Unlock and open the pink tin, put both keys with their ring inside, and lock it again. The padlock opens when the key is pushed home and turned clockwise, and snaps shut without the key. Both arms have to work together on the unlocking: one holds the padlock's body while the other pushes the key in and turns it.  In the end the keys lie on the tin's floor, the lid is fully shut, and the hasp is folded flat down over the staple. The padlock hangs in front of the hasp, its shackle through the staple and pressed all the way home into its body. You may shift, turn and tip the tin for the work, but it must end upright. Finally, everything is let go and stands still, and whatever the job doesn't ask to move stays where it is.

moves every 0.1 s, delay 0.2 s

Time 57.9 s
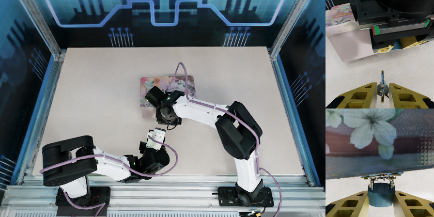C560 R505725362500596527600503491023 L496718347520536591597507476013

R513493486484505496490 L516503500510494496490
R514494485487504495490 L507499501508493497490
R514492484484504496490 L502497507507494499490
R513491484482505496490 L497498511505494502490
R512490485482505496490 L494501513503495504490
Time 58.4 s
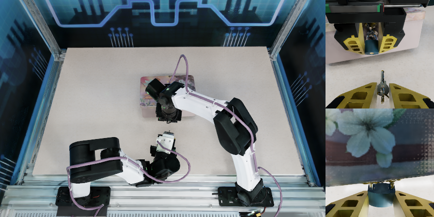C560 R505723363499599514599503488023 L506719346521525594598499478013

R513490484483504496490 L493503513502495506490
R514493482485503495490 L491504512502495506490
R514491481483503496490 L490507508501496507490
R514489482481503496490 L490508505501497507490
R514487482479503496490 L489508504501497507490
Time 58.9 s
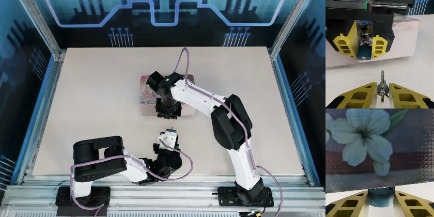C560 R504721364497600502599503484023 L508717348520523595598497480013

R514488481481503496490 L489508504501497507490
R515491478484501495490 L489509504500497507490
R516493476487500494490 L489508504500497506490
R515494477489500494490 L490506502500497505490
R514494479490500494490 L492506501500498505490
